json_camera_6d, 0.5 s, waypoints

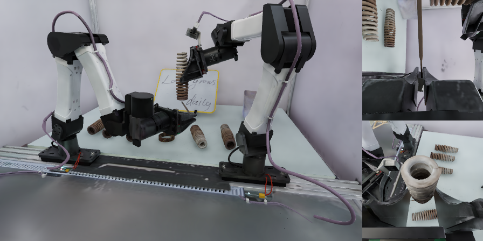R 4 -156 785, -95 28 9, -1 -34 94, 48. L 32 -12 695, 63 -26 73, 5 -93 -37, 4. Camera 403, 0 -93 -36
{"right": {"position": [0.004, -0.156, 0.785], "rotation": [-0.296, -0.896, -0.332, -0.011, -0.344, 0.939], "gripper": 0.048}, "left": {"position": [0.032, -0.012, 0.695], "rotation": [-0.773, -0.272, 0.574, 0.051, -0.927, -0.371], "gripper": 0.004}}

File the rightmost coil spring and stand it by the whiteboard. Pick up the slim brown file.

{"right": {"position": [0.004, -0.156, 0.785], "rotation": [-0.298, -0.895, -0.331, -0.010, -0.344, 0.939], "gripper": 0.003}, "left": {"position": [0.029, -0.027, 0.675], "rotation": [-0.755, -0.227, 0.615, -0.003, -0.937, -0.349], "gripper": 0.000}}
